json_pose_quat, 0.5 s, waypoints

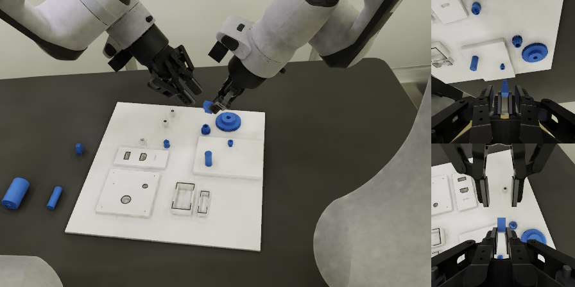R 474 -96 134, 25 43 -87, 86 -50 0, 11. L 503 -42 148, -33 -58 -75, 87 -50 0, 31. Camera -151 5 702, 67 -10 -74, -15 -99 0
{"right": {"position": [0.474, -0.096, 0.134], "rotation": [0.130, -0.838, -0.480, -0.223], "gripper": 0.011}, "left": {"position": [0.503, -0.042, 0.148], "rotation": [0.177, 0.808, 0.469, -0.310], "gripper": 0.031}}

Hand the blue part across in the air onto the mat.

{"right": {"position": [0.471, -0.097, 0.134], "rotation": [0.130, -0.839, -0.480, -0.222], "gripper": 0.000}, "left": {"position": [0.497, -0.053, 0.138], "rotation": [0.170, 0.814, 0.470, -0.295]}}
